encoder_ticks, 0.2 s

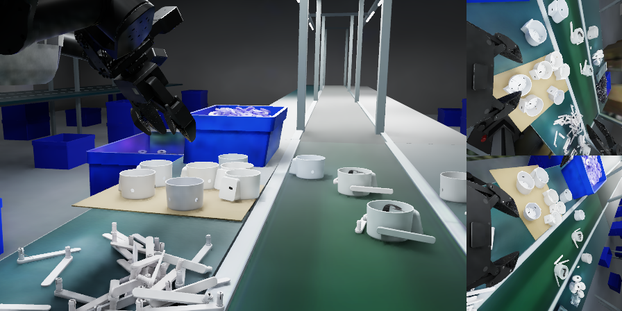R joints -47 -35 67 -127 -98 55 -53, 325 65 186, 35 49 -79, 78 -63 -5, 92. L joints 64 23 52 -120 15 15 -63, 153 461 138, 50 -41 -76, -57 -82 6, 78. Camera 592 -801 319, -18 97 -18, 98 19 0
1511,1648,2809,604,937,2673,1448,92,2780,2306,2645,683,2223,2215,1328,78

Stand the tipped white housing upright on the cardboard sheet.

1511,1648,2809,604,937,2673,1448,92,2800,2296,2684,668,2237,2218,1309,92
